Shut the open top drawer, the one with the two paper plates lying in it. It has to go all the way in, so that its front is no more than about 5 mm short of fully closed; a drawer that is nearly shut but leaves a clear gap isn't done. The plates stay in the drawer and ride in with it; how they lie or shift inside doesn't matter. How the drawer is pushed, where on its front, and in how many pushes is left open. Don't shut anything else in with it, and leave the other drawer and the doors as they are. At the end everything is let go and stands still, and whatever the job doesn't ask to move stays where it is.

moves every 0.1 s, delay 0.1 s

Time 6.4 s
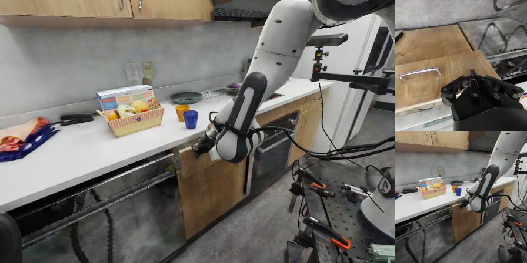C527 R490615411452581535419476446000e575482356

R478498532506499503500
R482498526505499503500
R484498523505499503500
R486497521505499502500
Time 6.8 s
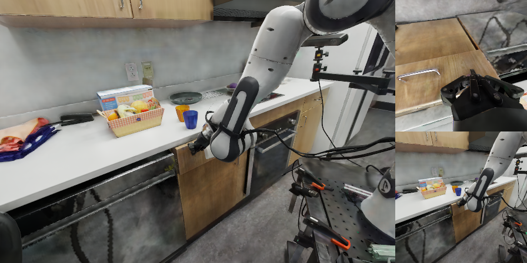C527 R485615417451578537420475446000e572486358

R487497520504498502500
R487497521504498502500
R487496521504499502500
R487496520504499502500e494510504
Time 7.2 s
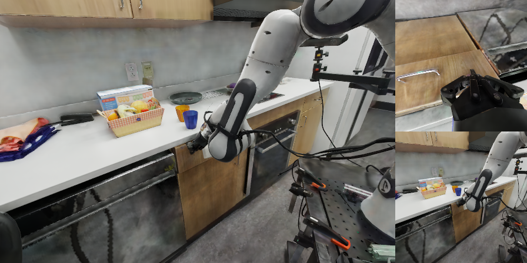C527 R484616419450578538420475446000e572488359

R489496518504499502500
R491496515504499502500
R492496513503500502500
R493496511
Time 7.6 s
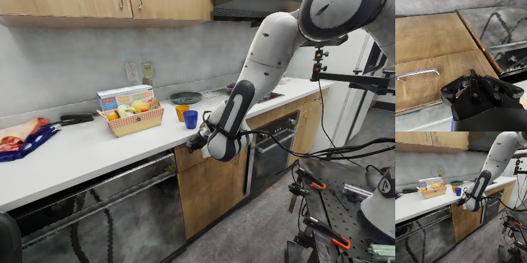C527 R483616421449577539421476444000e571489360

R493496511
R494496510
R495496508
R495496508
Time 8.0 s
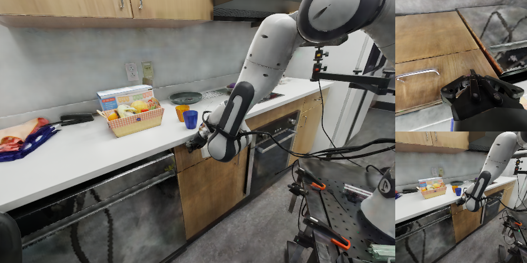C527 R482616422449576539421476444000e571489360

R495496508
R495496508
R495496508
R495496508
R495496508
R495496508
R495496508
R495496508
R500489501501500501522
R505482494501500501522
